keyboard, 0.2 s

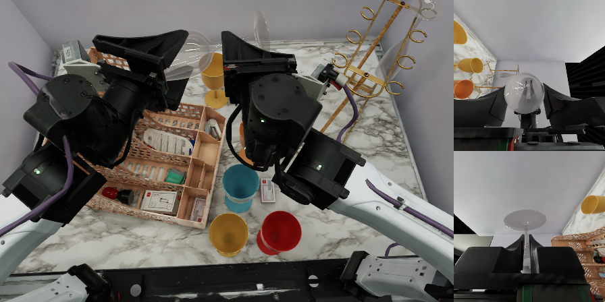R 7 349 337, -4 1 100, 2 100 -1, 9. L -77 351 317, 35 2 94, 2 -100 1, 71. Camera 797, -1 92 40, 100 1 0

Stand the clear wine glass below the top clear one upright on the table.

R> z20 L> x41
